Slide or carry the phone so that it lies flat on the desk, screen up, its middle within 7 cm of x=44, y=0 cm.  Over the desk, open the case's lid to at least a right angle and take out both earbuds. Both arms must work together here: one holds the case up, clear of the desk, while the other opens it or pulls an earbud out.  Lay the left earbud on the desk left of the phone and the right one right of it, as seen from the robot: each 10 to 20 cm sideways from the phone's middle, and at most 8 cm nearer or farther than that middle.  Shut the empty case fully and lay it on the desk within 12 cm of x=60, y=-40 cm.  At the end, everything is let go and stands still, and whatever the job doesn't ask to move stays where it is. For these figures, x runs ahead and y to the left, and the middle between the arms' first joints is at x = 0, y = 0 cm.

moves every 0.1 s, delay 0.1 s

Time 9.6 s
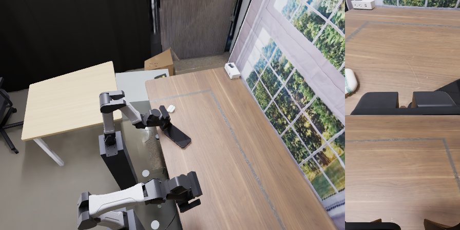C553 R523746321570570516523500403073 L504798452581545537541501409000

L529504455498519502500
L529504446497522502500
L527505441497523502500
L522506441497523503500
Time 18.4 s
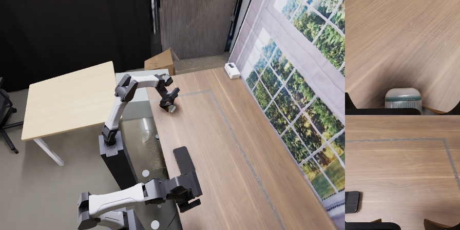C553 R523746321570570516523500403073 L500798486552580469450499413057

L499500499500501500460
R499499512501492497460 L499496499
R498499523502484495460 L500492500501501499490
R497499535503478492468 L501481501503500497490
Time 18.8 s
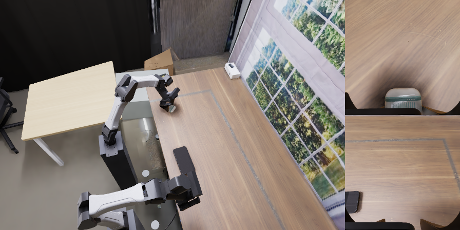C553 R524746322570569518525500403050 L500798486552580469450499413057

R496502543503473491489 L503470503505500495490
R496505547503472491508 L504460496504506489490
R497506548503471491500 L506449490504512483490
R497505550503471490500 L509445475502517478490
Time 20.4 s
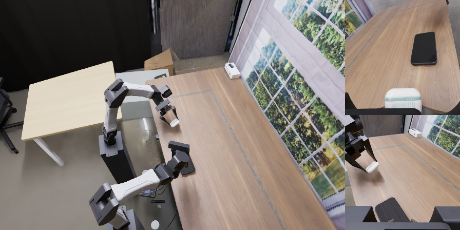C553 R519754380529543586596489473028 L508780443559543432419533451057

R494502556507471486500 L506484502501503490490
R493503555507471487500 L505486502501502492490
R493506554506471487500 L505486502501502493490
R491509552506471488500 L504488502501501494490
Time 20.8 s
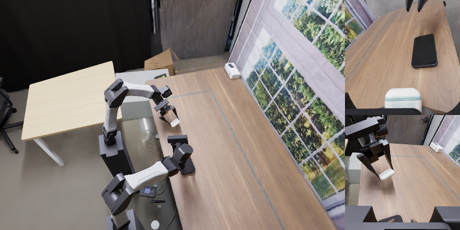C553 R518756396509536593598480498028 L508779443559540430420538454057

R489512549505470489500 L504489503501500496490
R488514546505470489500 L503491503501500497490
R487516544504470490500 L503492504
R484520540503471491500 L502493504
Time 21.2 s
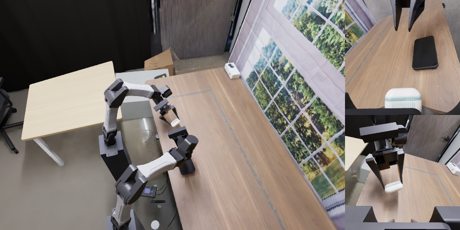C553 R518758412487530594592467523028 L509777442559538429420540454057

R481523538501472493500 L501495503
R479527538500480497500 L499498501
R479530538498487500500
R479531531497492502500
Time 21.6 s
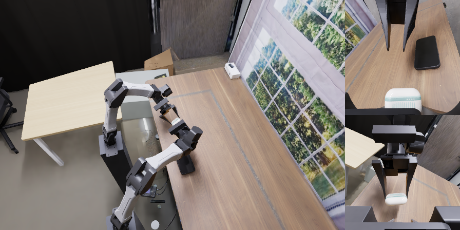C553 R516760425469529591581457541028 L510776443560538430421541455057

R484527527497495503500
R491521515498498502500
R498515508
R502513503
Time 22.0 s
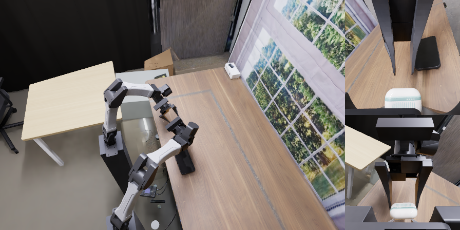C553 R511765432463529588578458546028 L510775443560537430421542455057

R502513503
R502514502
R501514502
R501513502498501502500
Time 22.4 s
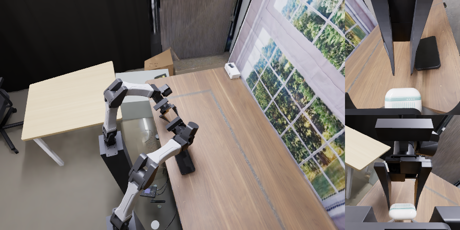C553 R511765433464529589578458546028 L510775443560537430421542455057

R501512501498501501500
R500508500
R499503500
hold
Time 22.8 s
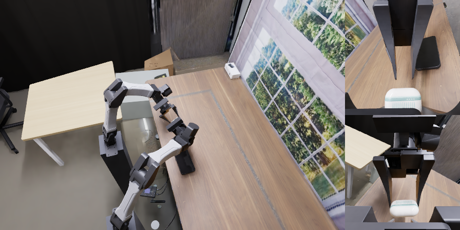C553 R511768433464530588579459546028 L510775443560537430421542455057

hold
R498500500
R498501500
R498501500
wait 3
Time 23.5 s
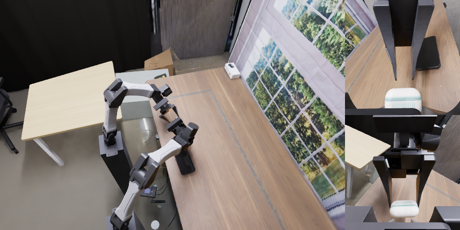C553 R511768433464530588579459546028 L510775443560537430421542455057

hold
hold
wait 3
R493491507500498499472
R486483515501497497472
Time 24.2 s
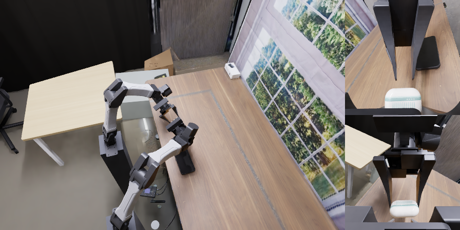C553 R511768433464530588579460546021 L509776443560538430421542455057

R484487522501497497485
R487492526501498497500
R495502520
R503511512
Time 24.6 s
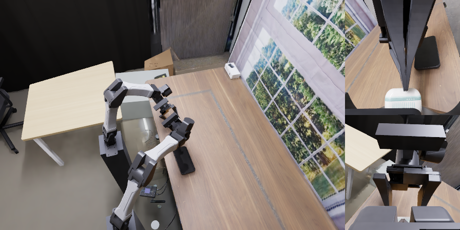C553 R505764440461530587576456548000 L509776443560538430421542455057

R511515504
R515512501
R516507500
R515503500
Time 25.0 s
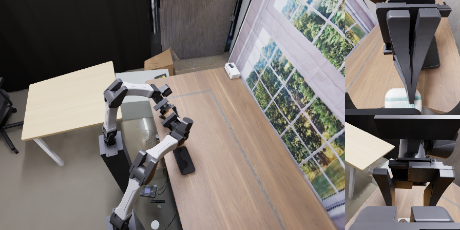C553 R504770441461531586576459550000 L509776443560538430421541455057

R515502500
R515502500 L501498499
R515501499 L501498499
R515501499 L501498499
R516500497 L501498499
R517499495 L501498499
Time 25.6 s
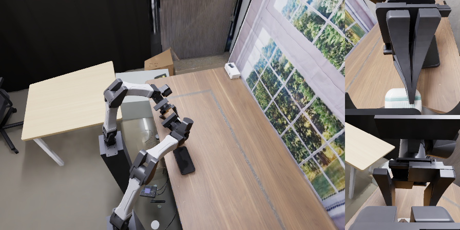C553 R504770441460531586576459550000 L509776444560539430421541455057

R517498492 L501498499
R517498491501502498500 L501498499
R518499489501503498500 L500498499
R518500488500503498500 L500498499
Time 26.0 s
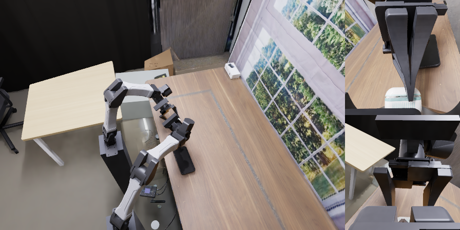C553 R505769441459530586576458551000 L509776444560539430421542455057

R519501487500503498500
R520502485499504498500
R521504484499504498500
R521506484498505498500
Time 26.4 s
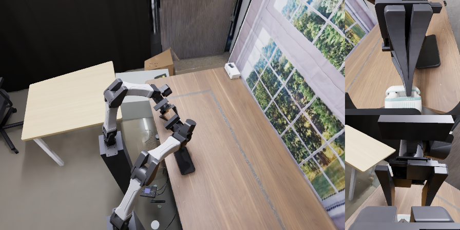C553 R506769439457528586575457551000 L509776444561539430421542455057

R524499484494507496533
R525491485490509494533 L500499498
R515487493489508493527
R507485501491506493505 L502501503
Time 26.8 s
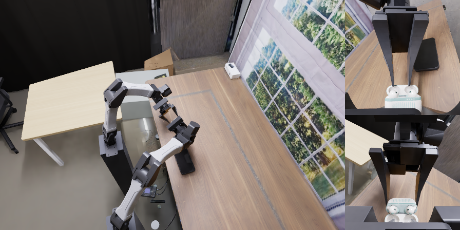C553 R514769435464534587577457548031 L509775443560536429421540454057

R501495503491505495500 L503501504
R495503504490504497500 L503501504
R493506503492502499500 L502501504
R494507501494501500500 L502502504
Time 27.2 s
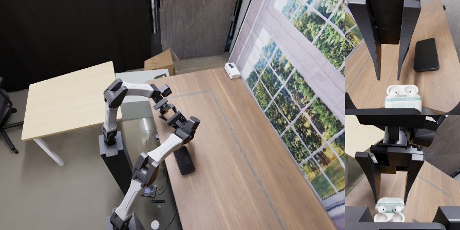C553 R516765437472541587576455546032 L509775443560536429421540454057

R496507499496501501500 L502502503
R499505499497500501500 L502502503
R498504500 L501502503
R498503500 L501501502
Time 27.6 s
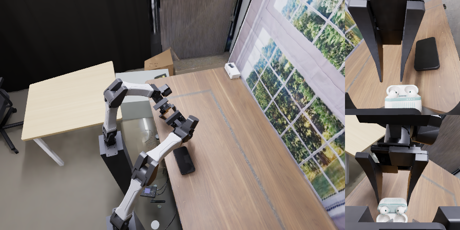C553 R515766437472543586577456547032 L509775443560537429421541454057

R498501500
R498499500
R499497501
R499498501
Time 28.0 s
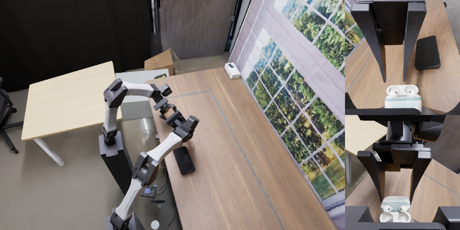C553 R515767436472545585577458548032 L509776444561538430421542454057

R499498501
R499498501
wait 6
R500500505
R500501508
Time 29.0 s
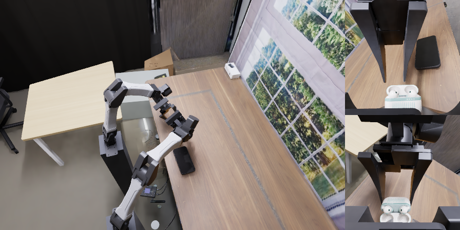C553 R515767437472545585577458548032 L509776444561538430421542454057

R499502510501500501500
R499506509
R499509508
R499508509
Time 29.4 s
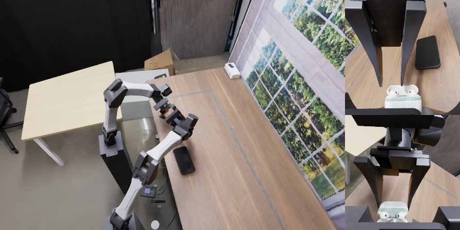C553 R514766439471544585576456548032 L509776444561538430421542454057

R500506506
R500504505
R501503505
R502503504
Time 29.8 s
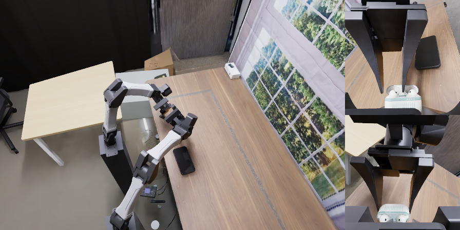C553 R514768441470544585576457549032 L509776444561538430421542454057

R502504503
R501504502
R502504501
R502504501
R502504501
R501504501
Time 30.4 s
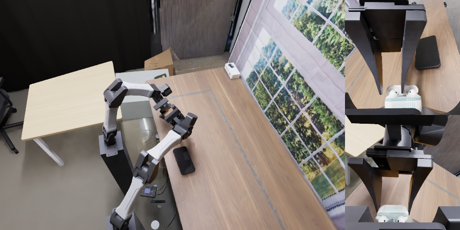C553 R514768441471544585576457548032 L509776444561538430421542454057

R501503501
hold
hold
R500502500
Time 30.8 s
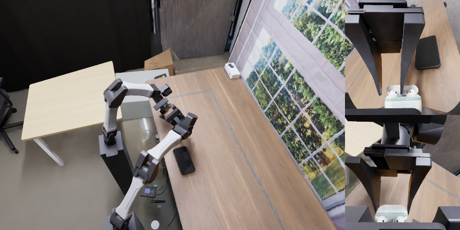C553 R514768442471544585577457548032 L509776444561538430421542454057

R499503499
R499502499
R499502499
hold
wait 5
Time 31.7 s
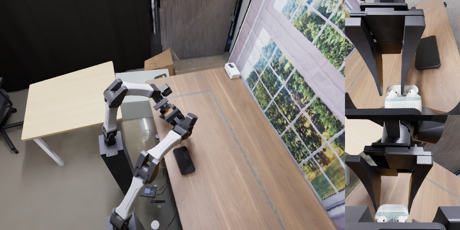C553 R514769442471544585577458548032 L509776444561538430421542454057

hold
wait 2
R500498500501500500495
R500498500501500500495
R500498500500500500493
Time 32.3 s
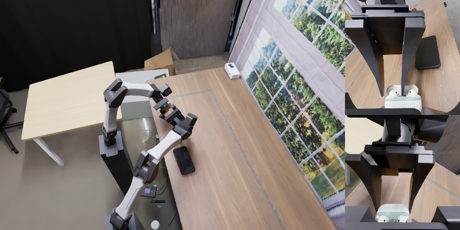C553 R514769442471544585577458548028 L509776444561538430421542454057

R501496500501500499493
R501496500500500499493
R501496500500500499493
R501496500501500499493
